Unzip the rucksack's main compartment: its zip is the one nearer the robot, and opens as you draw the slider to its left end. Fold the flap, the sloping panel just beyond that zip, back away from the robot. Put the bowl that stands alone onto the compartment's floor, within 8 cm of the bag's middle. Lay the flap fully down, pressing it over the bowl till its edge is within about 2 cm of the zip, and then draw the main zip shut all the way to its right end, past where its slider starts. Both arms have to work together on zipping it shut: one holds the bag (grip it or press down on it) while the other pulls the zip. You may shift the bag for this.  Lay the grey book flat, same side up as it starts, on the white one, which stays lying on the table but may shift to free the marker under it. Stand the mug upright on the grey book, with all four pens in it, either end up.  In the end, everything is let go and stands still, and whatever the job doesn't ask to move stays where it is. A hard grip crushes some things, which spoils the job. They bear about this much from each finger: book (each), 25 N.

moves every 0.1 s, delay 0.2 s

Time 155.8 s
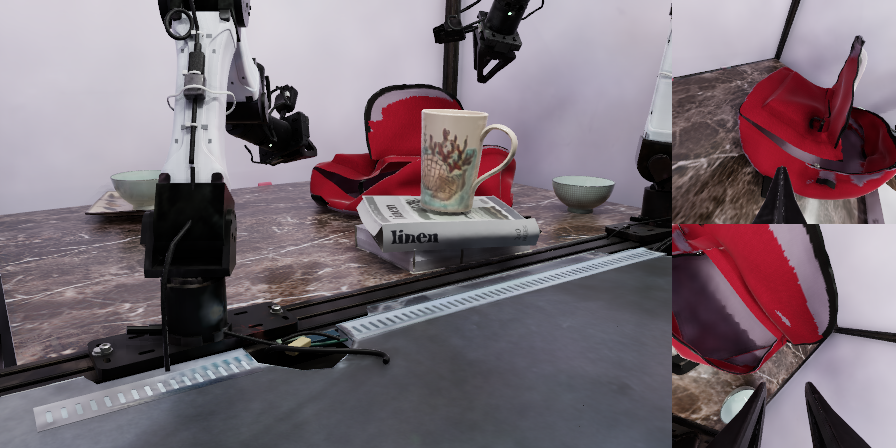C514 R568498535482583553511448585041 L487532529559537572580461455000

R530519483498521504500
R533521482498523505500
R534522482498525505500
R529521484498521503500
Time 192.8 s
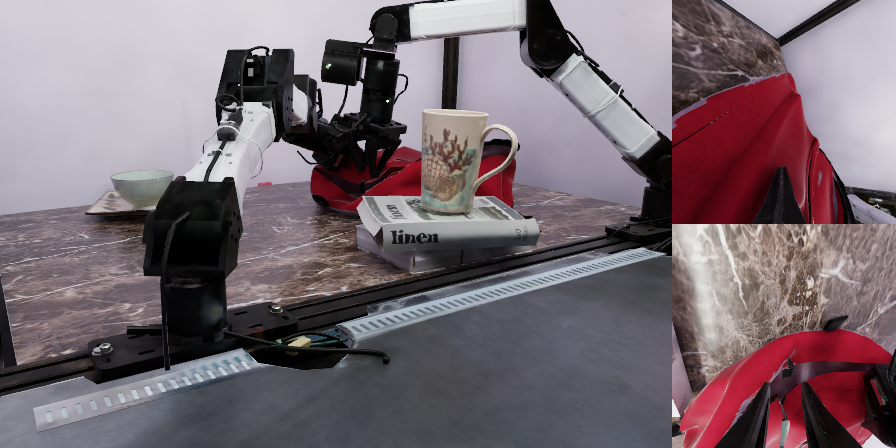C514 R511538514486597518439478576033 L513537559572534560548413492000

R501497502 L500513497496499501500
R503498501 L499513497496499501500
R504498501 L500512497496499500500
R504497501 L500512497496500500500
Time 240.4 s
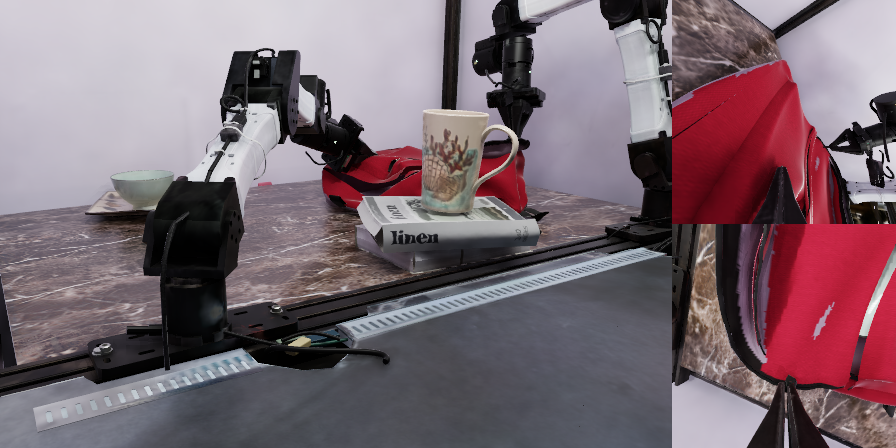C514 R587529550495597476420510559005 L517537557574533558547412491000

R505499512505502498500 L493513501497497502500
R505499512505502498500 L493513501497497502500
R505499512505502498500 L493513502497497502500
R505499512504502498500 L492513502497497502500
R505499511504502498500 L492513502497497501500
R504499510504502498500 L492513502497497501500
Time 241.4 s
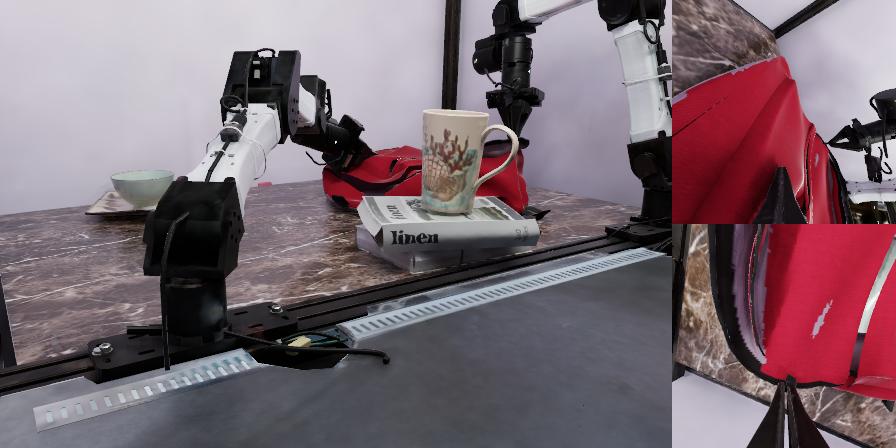C514 R588529553495598479420508559005 L518537558574533558546412490000

R502500500 L492513501496497502500
R502499500 L492513501496497502500
R502499499 L492513501496497502500
R502499499 L492513501496497502500
R502499499 L492513501496497502500
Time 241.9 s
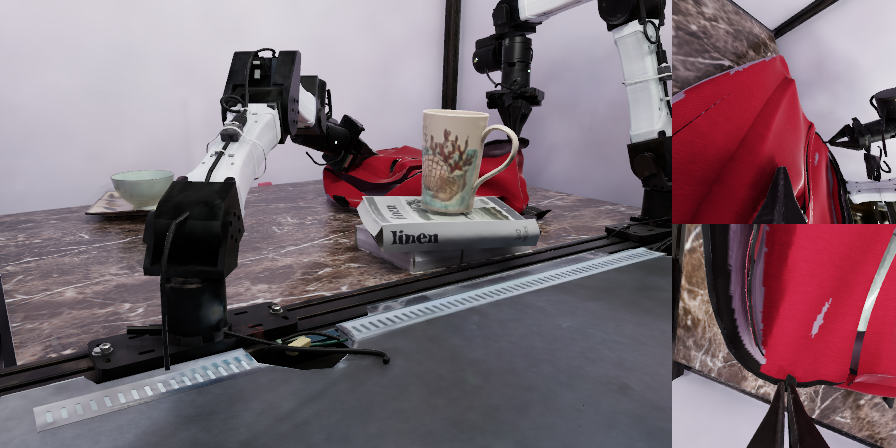C514 R588529553495598480420508559005 L518537558574533558546412490000

R502499499 L492513501496497502500
R502500499 L492513501496497502500
R502500498 L492513501497497502500
R502500498 L492513501496497502500
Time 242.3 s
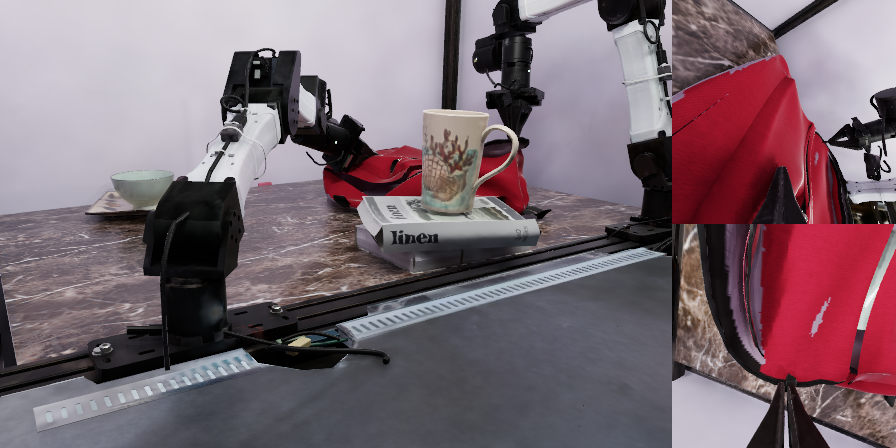C514 R588529553495598480421508560005 L518537558574533558546412490000

R500498492499505499490 L492513501496497502500
R498496486499510498495 L491513501496497502500
R496493479499511498495 L491513501497497502500
R495491473499511499495 L491513501497497502500
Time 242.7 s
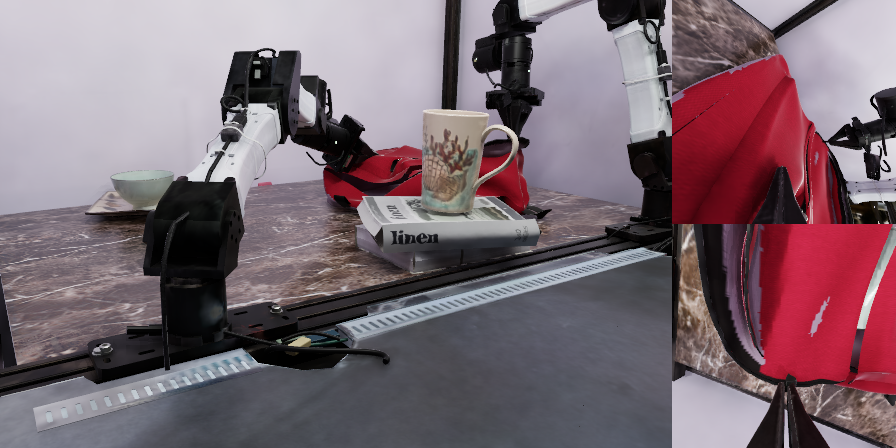C514 R588529554496598482422509562005 L518537557574533558547412490000

R492487467499509500495 L491513501496497502500
R490484463500506501495 L490513501496497502500
R487482460500504502495 L490513502496497502500
R484482458500502503495 L490513502496496502500
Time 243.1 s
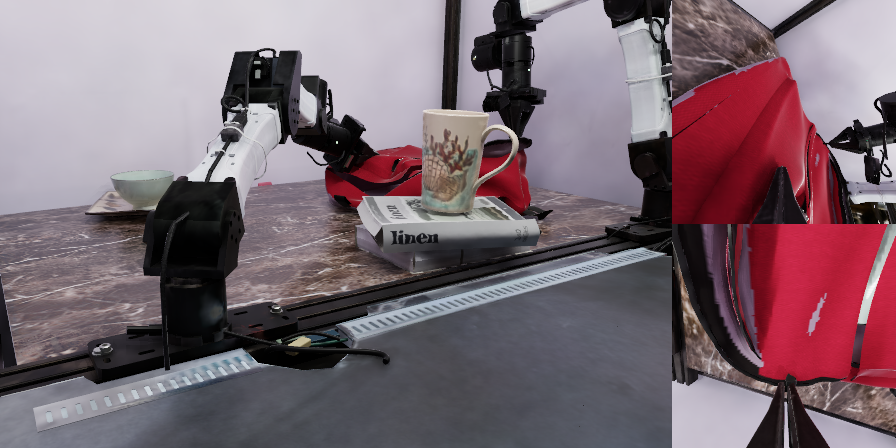C514 R588528550500599486429510570006 L518537557575533558546412490000

R480482457499500504495 L489514502496496502500
R477483456499499506495 L488515503496495502500
R473483453499497508495 L488515503496495502500
R470483451498495510495 L488516503495495503500
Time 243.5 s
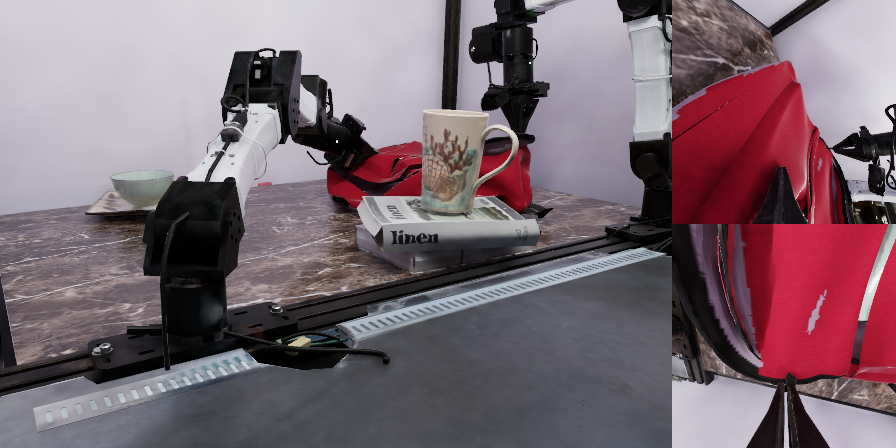C514 R588525545506600493435509575006 L519536557576532557545412488000

R466484450498493511495 L487517503495494503500
R463485451498492513495 L487518504495494503500
R460487451498490514495 L487519504494493503500
R458488453497489515495 L487519504494493503500
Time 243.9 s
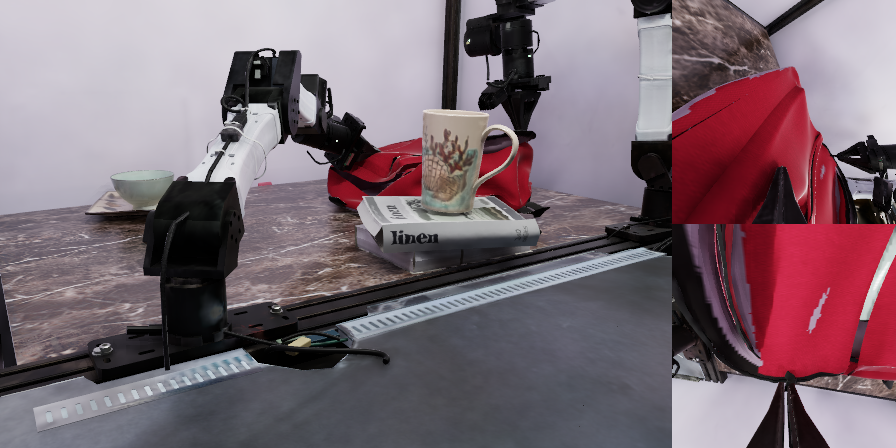C514 R587522537511599498439508579006 L519535557577530556545412487000

R459490459495488516495 L487520504494493504500
R457493460494487517495 L487522503493493504500
R456494462493486518495 L487522503493493504500
R455494462493485518495 L487522503493493504500
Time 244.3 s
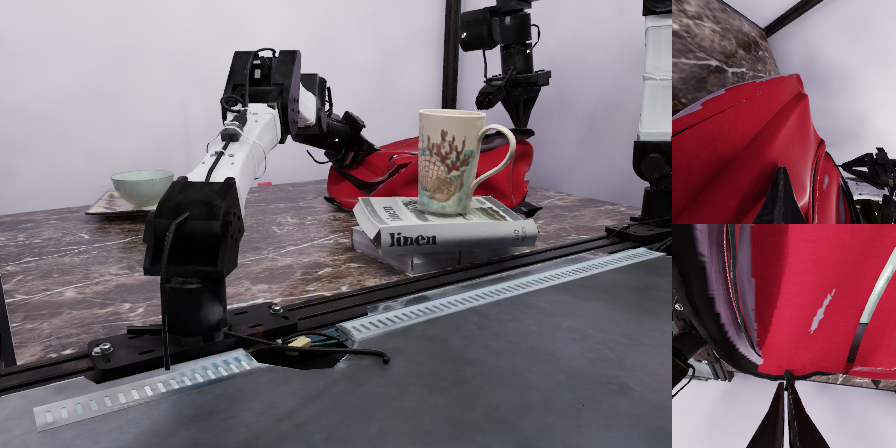C514 R585520532513599503440505580006 L519535557577529557544412486000

R456495465493485518495 L487523503492493504500
R456495466492485519495 L487523502492494504500
R456495467492485519495 L488522502492494503500
R455495467492485519495 L488522502492494503500
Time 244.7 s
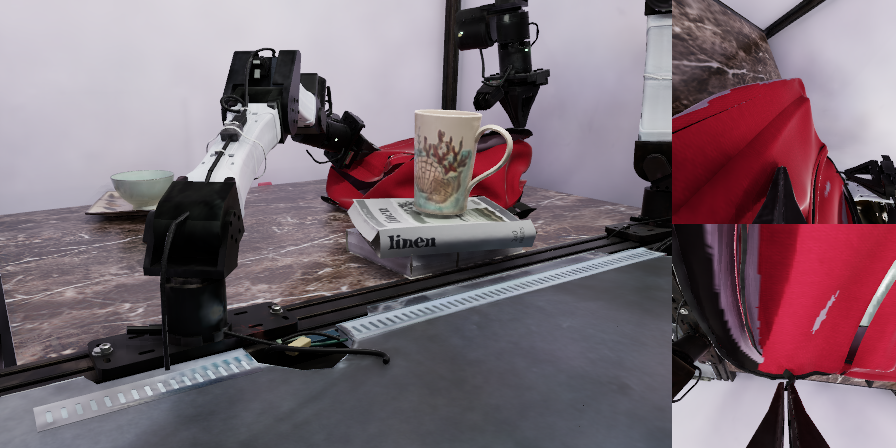C514 R583520529514599506440504580006 L519534557576529557545412486000

R455495466492484519495 L489523501492494503500
R456495467492485519495 L490523501492494503500
R458495470492485519495 L490523501492494503500
R460495473492486519495 L489522501492494503500
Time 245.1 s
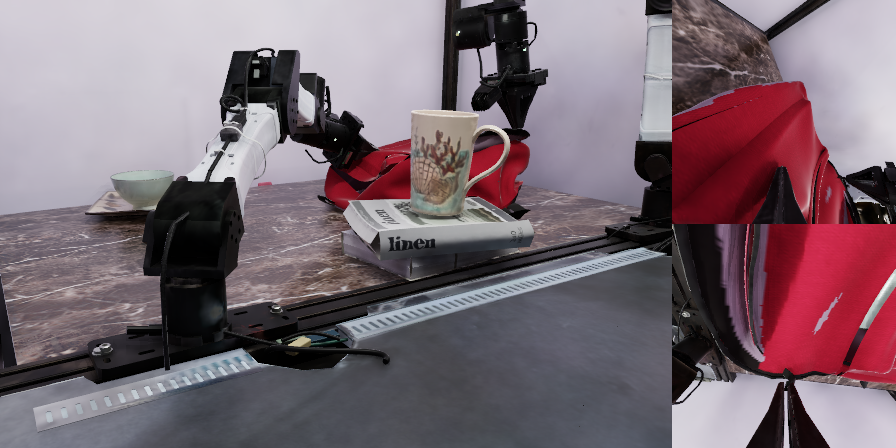C514 R581520526514599506438504579006 L518534558576530558545412486000

R461495474492486519495 L489522501492494503500
R461495475492486519495 L488522501492494503500
R461495475492486519495 L489522501492494503500
R462496476492487518495 L489522501492495503500
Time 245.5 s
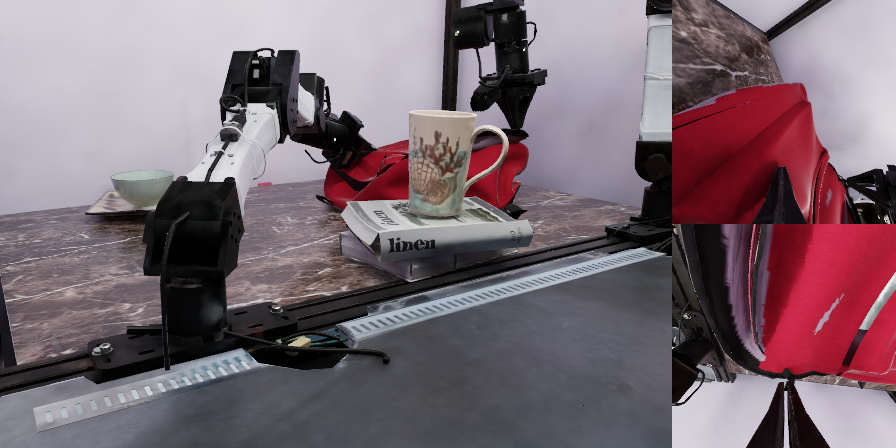C514 R581519525514599507438503578006 L518534558576530558545412486000

R465498480491489517495 L490523500492495503500
R471501487492493514496 L493522498492496503500
R480501495493498510497 L498521495492499501500
R487501498495500507497 L501516494493501500500
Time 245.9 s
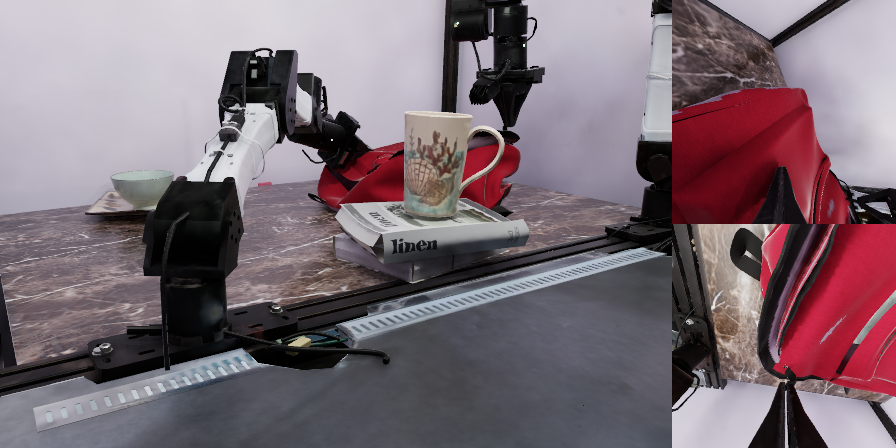C514 R574518520503600504429499570004 L515535560572531562548413489000

R491501500496502505497 L503514493494502500500
R494501501497503503497 L503514492494502500500
R496501502498504502497 L504516492494503500500
R499501503499504501497 L504513492494503499500
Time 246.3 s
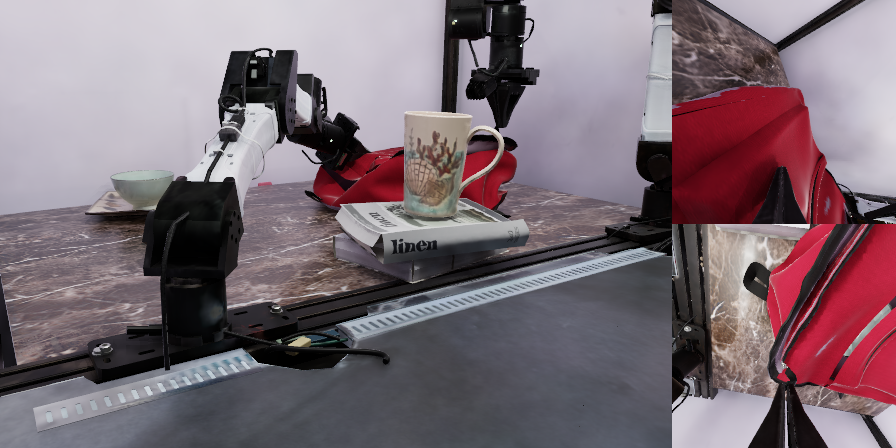C514 R571518518498600501426498567004 L514536560570532563549413491000

R500501503500504500497 L504513492494503499500
R501501503500504500497 L504515492494503499500
R500501503500504500497 L504514492494503499500
R500501503500504500497 L504513492494503499500
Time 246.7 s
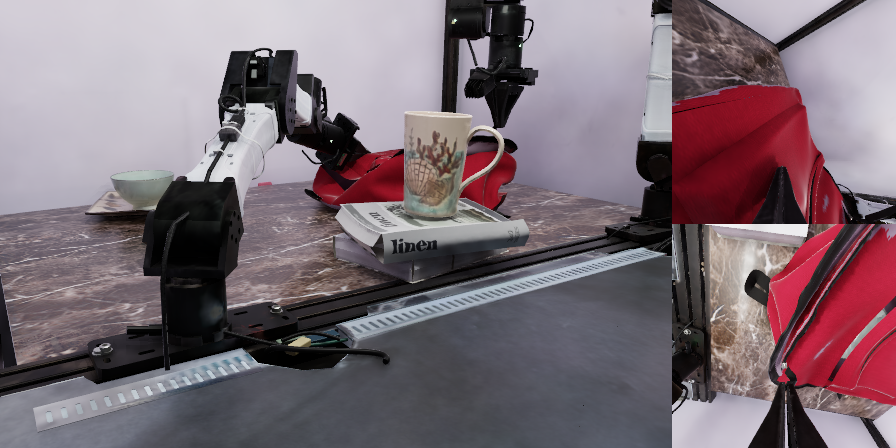C514 R571518518497600500426498567004 L514536560570533563549413491000

R500501502500503499497 L504513492494503500500
L504514492495503500500
L504515492494503500500
L504515492494503500500
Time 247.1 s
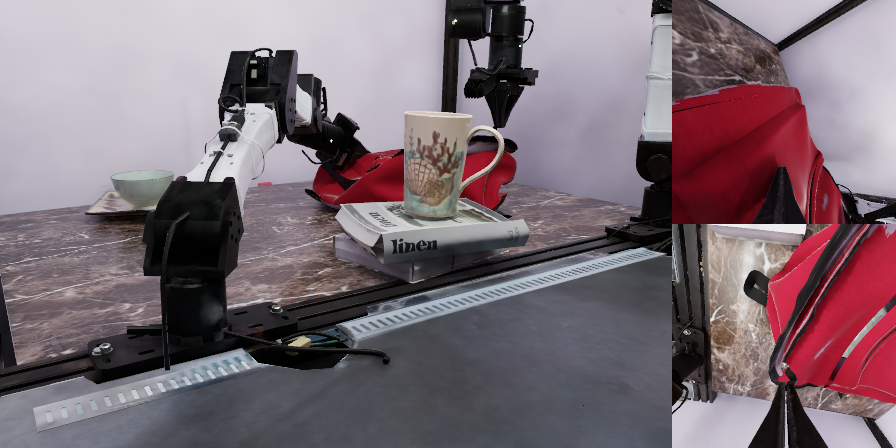C514 R571519519497600499428499569004 L514536560570533563549413491000

L504512492495503499500
L504515491494503500500
L504514492494503500500
L504512492495503499500
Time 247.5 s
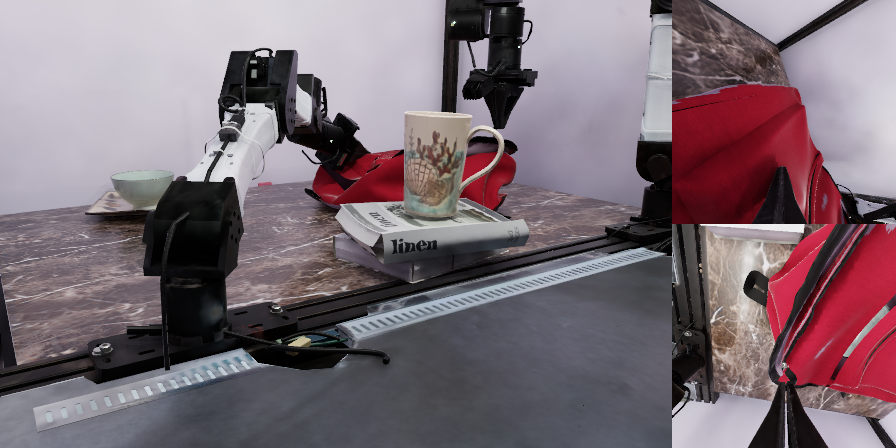C514 R571519519498600499428499570004 L514536560570533563549413491000

L504513492495503499500
L504514492494503500500
L504512492495503499500
L504512492495503499500
L504514492494503500500
L504512492495503500500
R500500501500500500517 L504512492495503500500
R500503501500500500517 L504515492494503500500
R502503500500499499514 L504511493496503499500
R517511489496497491500 L504511493496503499500
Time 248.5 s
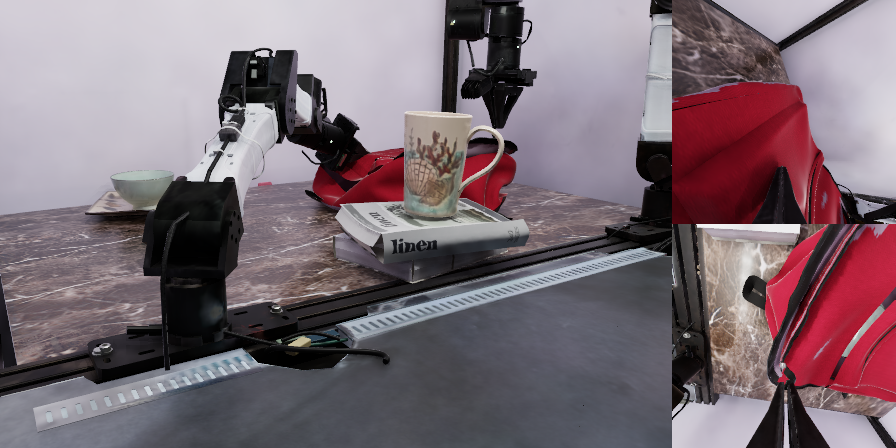C514 R567517522490599504431490572019 L514537560570534563549413492000

R527517483493496487500 L504512493496503500500
R530520482492496486500 L504510494496503499500
R532521481492496485500 L504509494496503499500
R534524480491497484500 L504510493496503499500
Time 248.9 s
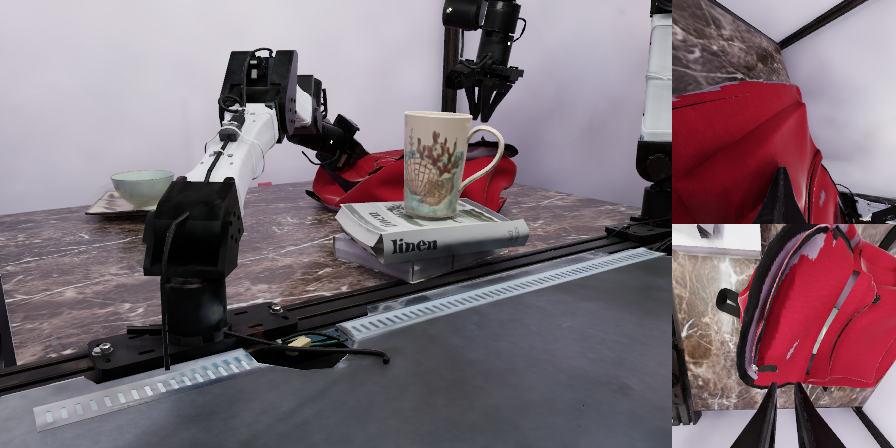C514 R563516525483598507434483573020 L514537560570534563549413492000

R536527478490497484500 L504512493496503500500
R536526478490496484500 L504512493496503500500
R536523478490496484500 L504509494496503499500
R534519476491495484500 L504510493496503499500
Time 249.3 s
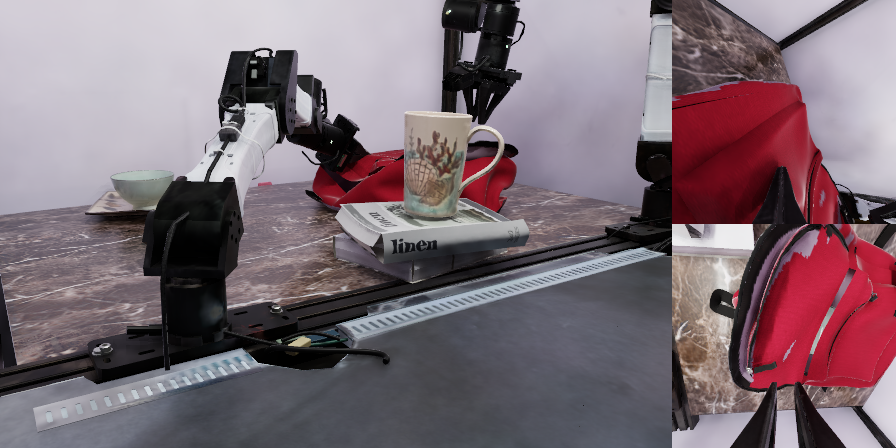C514 R562518526483598508435483574020 L514537560570534563549413492000

R534519475491494484500 L504511493496503499500
R535519475490494484500 L504512493496503500500
R535519475490494484500 L504509494496503499500
R534516476491495485500 L504509494496503499500
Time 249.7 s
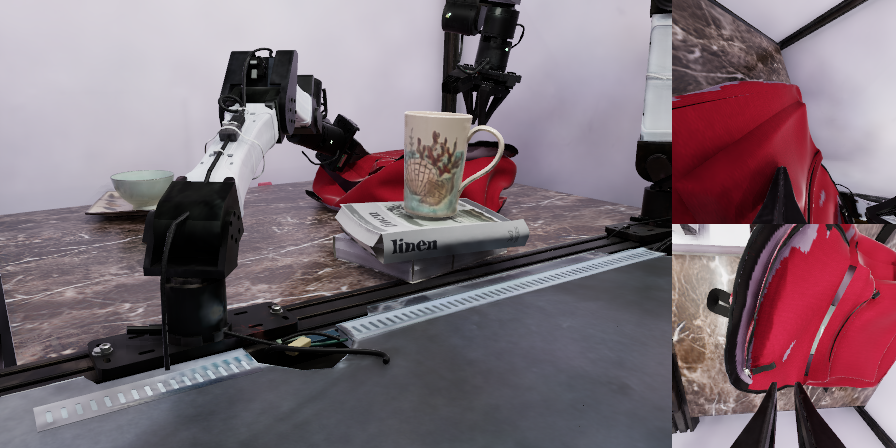C514 R563519526483598508436483575020 L514537560570534563549413492000

R530511479492495487500 L504511493496503499500
R524506483493496489500 L504512493496503500500
R519503486495497491500 L504512493496503500500
R514502489496498493500 L504509494496503499500
